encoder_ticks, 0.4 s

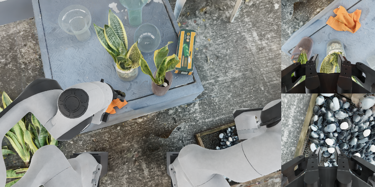R joints -56 46 -3 -137 27 176 -81, 162 -639 151, -7 9 -99, -77 -64 -1, 29. L joints -52 -51 13 -153 22 122 104, 320 74 683, 35 -12 -93, 33 95 0, 42. Camera 113 -47 1406, 26 2 -96, 0 -100 -2
1406,2567,2011,484,2361,4053,1126,29,1456,1465,2200,304,2302,3435,3228,42

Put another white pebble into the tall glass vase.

1394,2592,2018,495,2361,4073,1106,29,1456,1465,2200,304,2302,3435,3228,42
